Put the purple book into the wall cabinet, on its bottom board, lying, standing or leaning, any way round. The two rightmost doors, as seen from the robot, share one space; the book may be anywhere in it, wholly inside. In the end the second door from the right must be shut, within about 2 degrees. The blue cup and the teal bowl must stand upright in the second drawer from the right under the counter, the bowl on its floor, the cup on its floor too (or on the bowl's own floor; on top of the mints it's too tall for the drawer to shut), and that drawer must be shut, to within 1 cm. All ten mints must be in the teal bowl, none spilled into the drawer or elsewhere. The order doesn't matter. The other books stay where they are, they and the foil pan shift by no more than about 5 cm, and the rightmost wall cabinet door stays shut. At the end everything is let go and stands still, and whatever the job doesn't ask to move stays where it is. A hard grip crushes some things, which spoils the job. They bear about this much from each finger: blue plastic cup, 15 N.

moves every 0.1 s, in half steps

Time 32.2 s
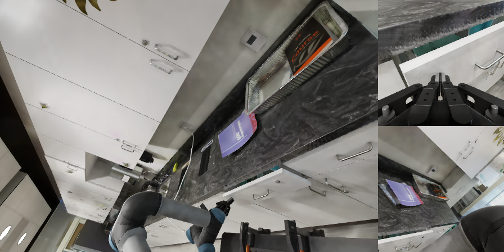C512 R342655438576548543549501413001

R536502556
R525502536
R519504520
R513504510
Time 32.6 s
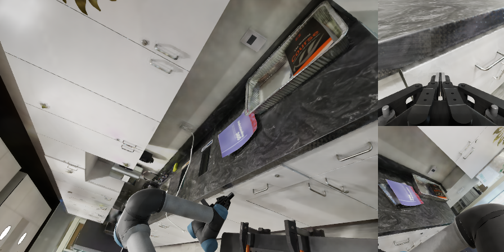C512 R344655443576547544550501413001

R511504505
R508504502
R507506499
R507506499
